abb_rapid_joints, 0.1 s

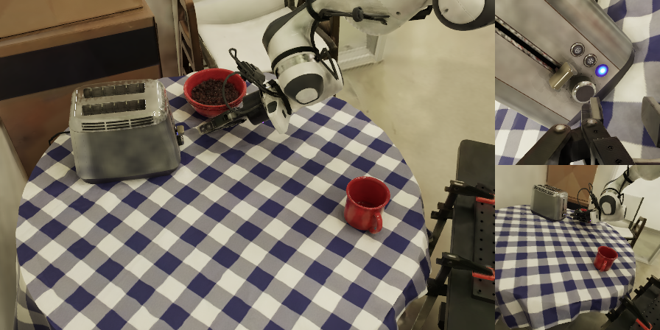R joints -26 55 14 -89 117 147 73, 785 -111 57, 84 34 -43, -2 -77 -64, 37. Camera 406 779 933, 20 -66 -72, -96 -30 0
MoveAbsJ [-26.0,55.0,14.4,-89.2,117.0,147.0,73.4], vmax, fine, tool0;
g_MoveTo 36.9;

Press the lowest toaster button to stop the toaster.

MoveAbsJ [-25.1,56.8,14.3,-86.5,116.5,147.6,74.3], vmax, fine, tool0;
g_MoveTo 0.0;
